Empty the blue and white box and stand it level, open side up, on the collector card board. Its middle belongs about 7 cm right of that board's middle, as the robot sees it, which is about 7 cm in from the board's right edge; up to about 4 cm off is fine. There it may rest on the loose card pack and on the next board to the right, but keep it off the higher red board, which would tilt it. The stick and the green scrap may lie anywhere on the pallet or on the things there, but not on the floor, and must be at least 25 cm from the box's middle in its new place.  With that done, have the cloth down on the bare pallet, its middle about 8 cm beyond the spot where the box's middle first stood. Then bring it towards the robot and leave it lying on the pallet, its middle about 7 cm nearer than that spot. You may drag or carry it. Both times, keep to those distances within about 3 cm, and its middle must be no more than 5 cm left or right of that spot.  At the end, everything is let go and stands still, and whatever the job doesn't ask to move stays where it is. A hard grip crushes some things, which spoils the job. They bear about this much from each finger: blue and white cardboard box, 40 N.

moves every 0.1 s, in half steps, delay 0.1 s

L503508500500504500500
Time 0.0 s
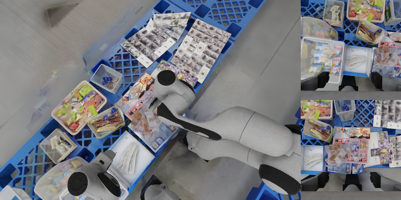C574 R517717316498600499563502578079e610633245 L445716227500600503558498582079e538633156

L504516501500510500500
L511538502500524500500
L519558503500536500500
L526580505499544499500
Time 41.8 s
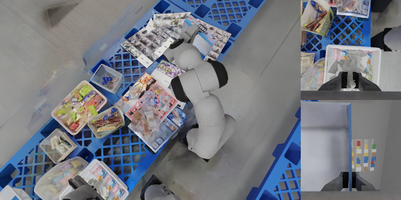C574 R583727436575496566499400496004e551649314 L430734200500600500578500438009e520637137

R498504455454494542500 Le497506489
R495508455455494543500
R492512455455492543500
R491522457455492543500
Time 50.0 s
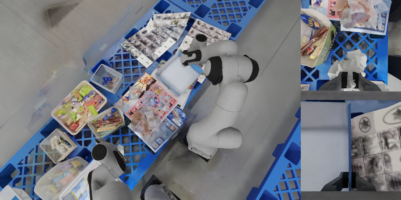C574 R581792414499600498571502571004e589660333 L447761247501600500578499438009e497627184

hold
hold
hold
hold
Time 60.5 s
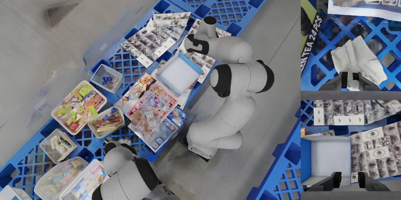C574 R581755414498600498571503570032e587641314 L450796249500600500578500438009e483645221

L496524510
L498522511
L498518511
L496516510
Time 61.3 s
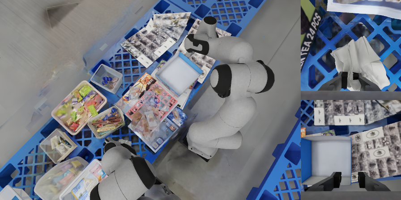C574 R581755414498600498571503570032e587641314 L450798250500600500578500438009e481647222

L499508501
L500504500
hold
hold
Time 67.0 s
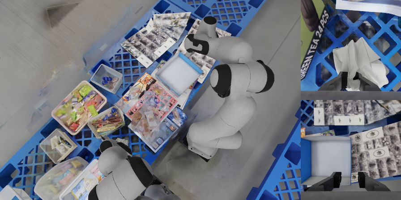C574 R581755414498600498571503570032e587641314 L445797252501600500579499438009e480647222

L560498452491500489492
L553494459493500490492
L565488456492500488492
L570484453492500485492
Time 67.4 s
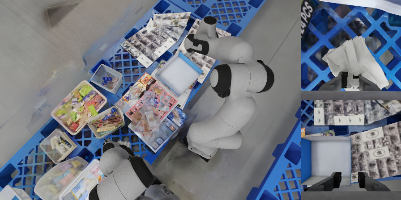C574 R581755414498600498571503570032e587641314 L451799245504600495578494438009e480647222

L565482456494500486492
L570482450494500486492
L570482450492498485492
L566482455494498486492
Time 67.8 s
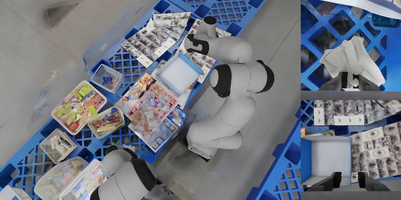C574 R581755414498600498571503570032e587641314 L460799238509599490577487438009e482645220

L559482459494498486492
L552482467497498489492
L544484473497496489492
L539484478498496490492
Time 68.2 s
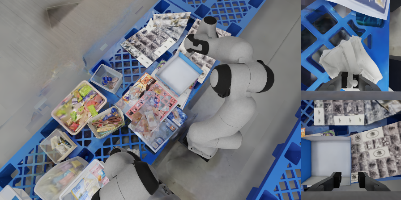C574 R581755414498600498571503570032e587641314 L468799232514598486576480438009e484643219

L532484483500496492492
L525484488501496493492
L524484489501494493492
L521484489501494493492
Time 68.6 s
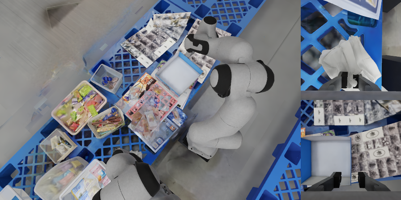C574 R581755414498600498571503570032e587641314 L472799229517597484575477438009e484642218

L519486491501496493492
L519486491501496493492
L515486495500496494492
L511484500501496496492
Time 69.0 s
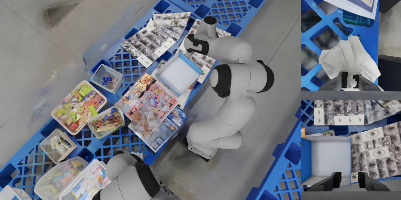C574 R581755414498600498571503570032e587641314 L474799227518597483575475439009e484642218

L507484504503496497492
L506484505503496497492
L506484505503496497492
L507486504503496497492
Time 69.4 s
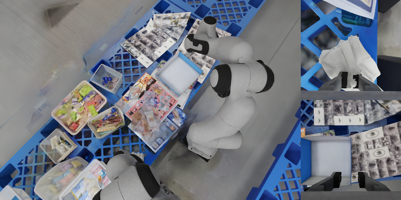C574 R581755414498600498571503570032e587641314 L475799226519597482575474439009e485642217

L504486504
L503490503
L500494500
hold
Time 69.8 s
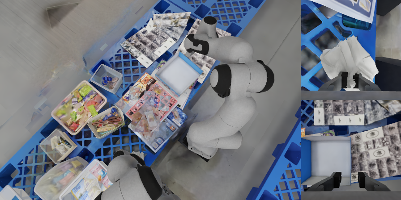C574 R581755414498600498571503570032e587641314 L476797227520597484576474441009e486640216

L497502497
L497504497
L499504499
L500504500
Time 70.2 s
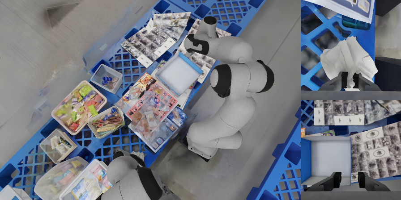C574 R581755414498600498571503570032e587641314 L475796227520597484576475440009e486640215

L501504501
L501504501
L500504500
L500504500
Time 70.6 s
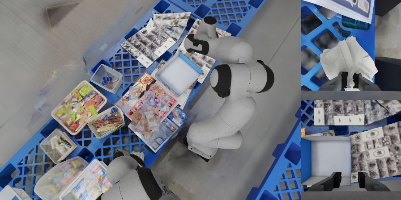C574 R581755414498600498571503570032e587641314 L476796227520597484576475440009e486640215

L500504500
L500504500
L500504500
L500504500
L500504500
L500504500
L500504500
L500504500500500500540
L500504500500500500540
L500504500500500500537
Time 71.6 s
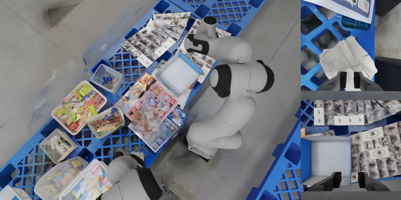C574 R581755414498600498571503570032e587641314 L476796227520597484576474440024e486640215

L500504500500500500515
hold
hold
L496502502
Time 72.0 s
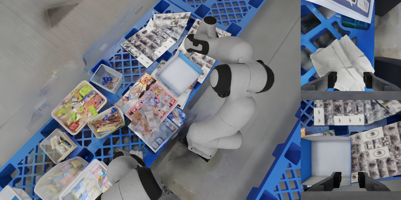C574 R581755414498600498571503570032e587641314 L476797226520597484576474440049e486640215

L494502503
L494500503
L493492505
L493482507
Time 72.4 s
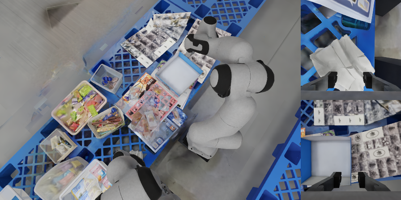C574 R581755414498600498571503570032e587641314 L476797226520597484576474440049e486640215

L486456512
L481428515
L471396525503502503500
L468370535507500507500
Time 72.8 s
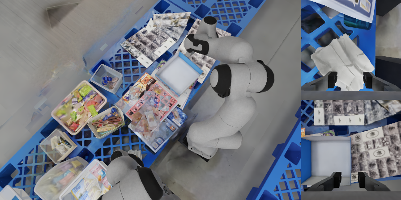C574 R581755414498600498571503570032e587641314 L473795227520597483576474440049e488638213

L461356546513498515500
L454352550521498522500
L454358547524498524500
L457368542522498526500
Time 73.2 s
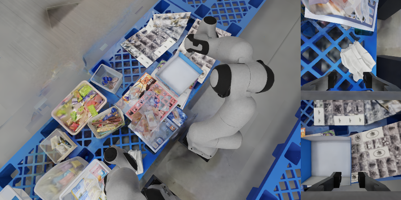C574 R581755414498600498571503570032e587641314 L463778236512599490577484438049e496630198

L471396525518498522500
L481420512512498516500
L496450496506498508500
L505470488
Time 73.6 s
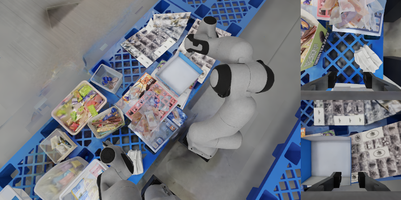C574 R581755414498600498571503570032e587641314 L456765243502600500578499438049e502627186

L512480484
L515484484
L515484484
L515484484
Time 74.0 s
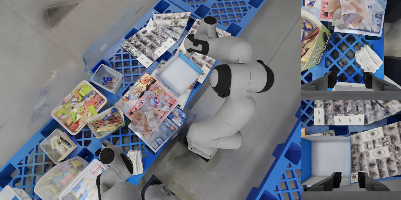C574 R581755414498600498571503570032e587641314 L456764243501600500578499438049e502626184

L512482487
L508482491
L504484496
L501488499
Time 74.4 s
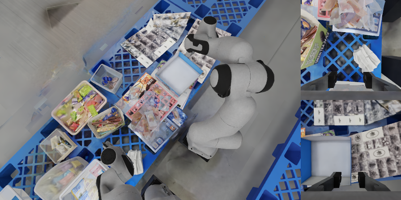C574 R581755414498600498571503570032e587641314 L457763241501600499579499438049e504626181

L500496500
hold
L497504503
L497506503
